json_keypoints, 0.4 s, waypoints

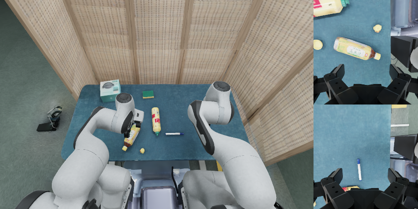R 335 -245 320, 2 0 -100, -100 -1 -2, 85. L 289 184 243, -2 5 -100, -100 2 2, 85. Camera -121 3 1163, 55 2 -84, 6 -100 1
{"right": {"points": [332.4, -245.2, 439.7, 387.5, -244.8, 320.9, 282.6, -246.1, 318.5]}, "left": {"points": [291.0, 178.2, 362.3, 236.4, 185.7, 243.5, 341.3, 183.3, 241.5]}}

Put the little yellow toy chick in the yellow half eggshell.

{"left": {"points": [238.5, 98.0, 236.8, 185.5, 112.4, 117.9, 290.5, 111.8, 117.3]}}
